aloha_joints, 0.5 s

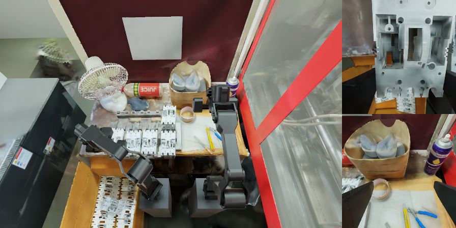R joints 1 70 72 -43 0 0, 353 -134 279, 77 1 -64, 1 -100 -1, 86. L joints 56 88 67 -64 11 58, 184 353 108, 20 -4 -98, -6 -100 3, 70. Camera -155 33 978, 53 2 -85, 1 -100 -2
[0.974, 1.545, 1.177, -1.125, 0.189, 1.017, 0.81, 0.011, 1.213, 1.263, -0.744, -0.007, 0.007, 1.00]

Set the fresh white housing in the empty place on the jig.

[0.953, 1.546, 1.111, -1.069, 0.161, 0.998, 0.69, 0.011, 1.213, 1.263, -0.744, -0.007, 0.007, 1.00]
